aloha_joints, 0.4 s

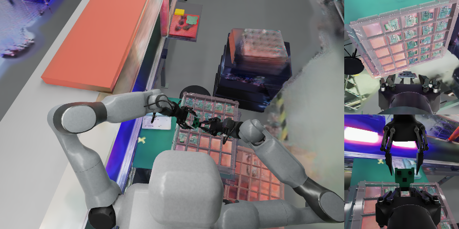R joints 52 7 -75 122 53 -35 -42, 442 -144 277, 39 59 -71, 92 -25 29, 24. L joints 100 74 -67 -102 93 5 -33, 443 -105 303, 6 -65 -76, 92 -25 29, 69. Camera -49 -9 1244, 49 2 -87, 7 -100 2
[1.751, 1.290, -1.169, -1.776, 1.625, 0.093, -0.576, 0.77, 0.915, 0.128, -1.317, 2.137, 0.919, -0.613, -0.740, 0.27]

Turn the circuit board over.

[1.778, 1.269, -1.198, -1.779, 1.649, 0.069, -0.561, 0.14, 0.915, 0.127, -1.317, 2.137, 0.919, -0.613, -0.740, 0.00]
